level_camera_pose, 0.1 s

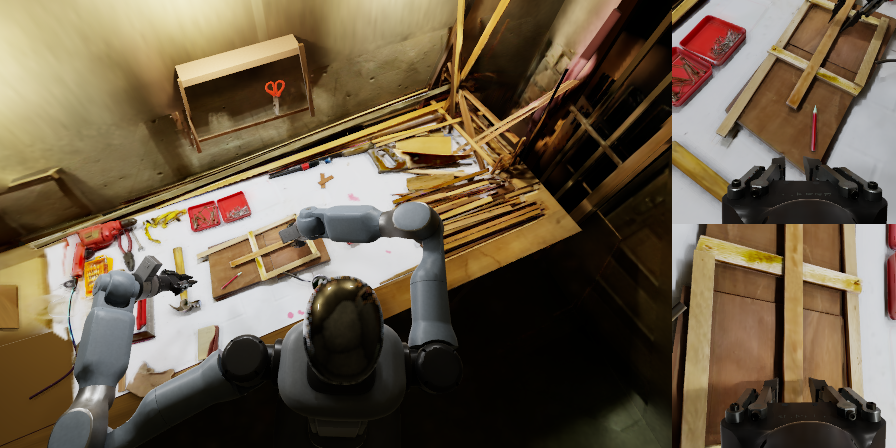R -176 1304 634, -34 91 24, -41 -37 83, 33. L -474 1192 434, 31 87 39, 78 1 -63, 21. Camera 1345, 0 88 48, 100 0 0
R456826409466591524459463583033 L381798359531587539578501437021

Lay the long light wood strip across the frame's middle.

R457825408466591524459463583039 L381798359531586539578500437022
